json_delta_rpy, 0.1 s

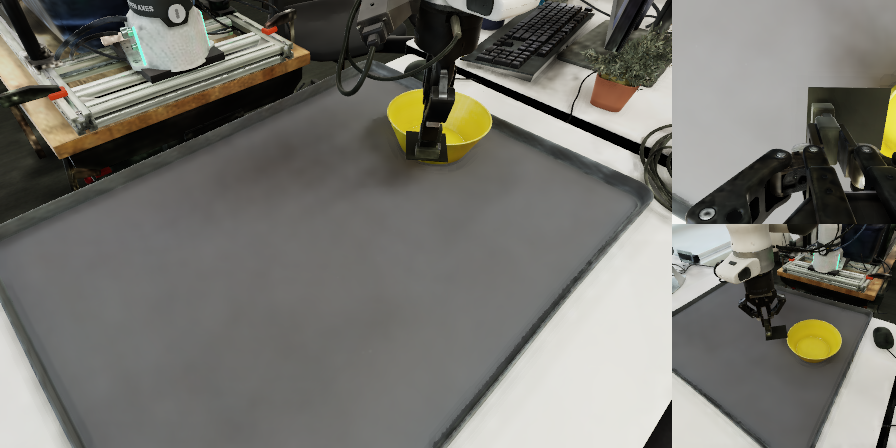R 617 87 134, 0 0 -100, -67 74 0, 15. Camera 920 -354 475, -52 46 -72, 66 75 1

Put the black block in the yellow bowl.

{"arm": {"position": {"x": -7.7, "y": 20.9, "z": -3.3}, "grip": 0.00}}
